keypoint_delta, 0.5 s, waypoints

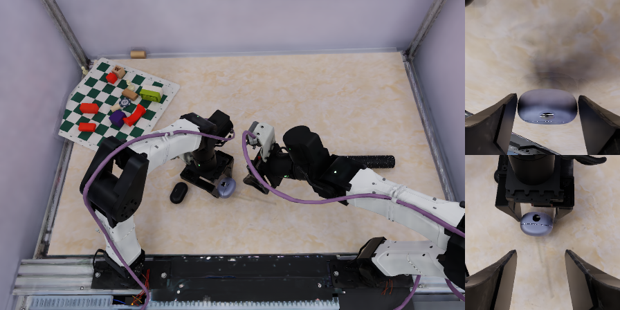R 19 794 375, -79 50 35, 45 9 89, 52. L -68 923 397, 2 100 -7, 50 5 86, 65. Camera 960, -3 88 47, 100 4 0

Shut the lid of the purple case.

R499499499498498497502498505 L501514506474496480516504550
